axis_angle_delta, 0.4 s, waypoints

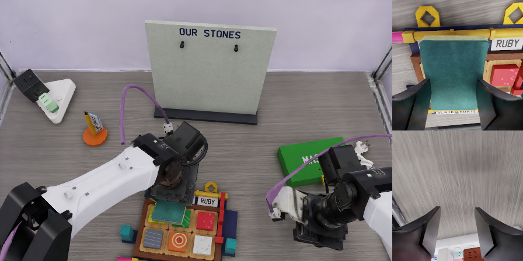R 218 -259 105, 4 27 -96, 99 -13 0, 47. L 310 53 66, 25 -5 -97, -17 -99 1, 55. Camera -11 2 861, 54 -1 -84, -1 -100 1

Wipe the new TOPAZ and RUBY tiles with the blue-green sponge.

right position: 0.0 0.0 0.0; rotation: 0.09 -0.25 0.97 0.1; gripper: 4.8
left position: -4.5 -4.2 1.7; rotation: 0.06 -0.04 1.00 2.2; gripper: 1.4
